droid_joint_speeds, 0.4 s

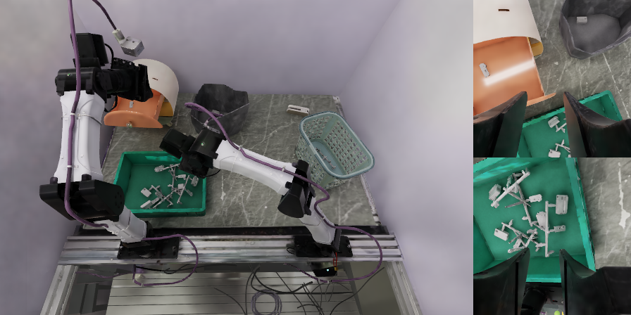R joints 67 129 132 -72 22 82, 229 155 176, 47 16 -87, -24 -92 -30, 37. L joints 7 93 110 -56 21 16, 417 302 348, 76 -28 -59, -33 -94 1, 45. Camera -125 37 852, 51 -4 -86, -1 -100 4

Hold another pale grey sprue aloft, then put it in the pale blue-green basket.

[0.12, 0.20, -0.18, 0.20, 0.02, 0.09, 0.59, 0.00, 0.00, 0.00, 0.00, 0.00, 0.00, 0.51]
